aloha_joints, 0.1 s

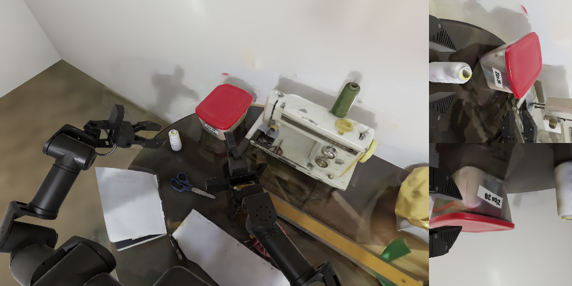R joints -48 -11 71 -81 44 19 11, 596 209 120, 72 67 -18, 13 12 98, 40. L joints 15 53 34 -106 32 39 -53, 480 438 124, 70 -48 -53, -57 -82 0, 61. Camera 123 -20 899, 46 28 -84, 50 -86 -1
[0.259, 0.932, 0.601, -1.843, 0.561, 0.676, -0.933, 0.57, -0.838, -0.199, 1.235, -1.417, 0.764, 0.336, 0.199, 0.37]

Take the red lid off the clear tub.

[0.259, 0.932, 0.601, -1.843, 0.561, 0.676, -0.933, 0.55, -0.839, -0.198, 1.236, -1.415, 0.764, 0.336, 0.198, 0.37]
